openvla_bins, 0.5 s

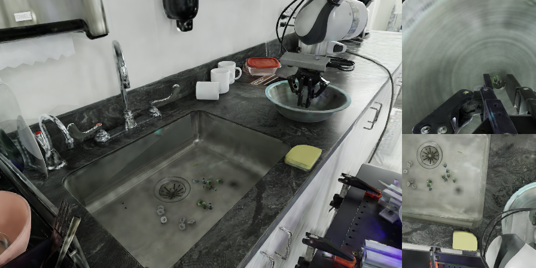R 350 -106 881, 3 86 51, -74 -32 59, 21. Camera 572, -3 -85 -52

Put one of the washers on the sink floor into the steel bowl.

131 132 132 128 128 128 0
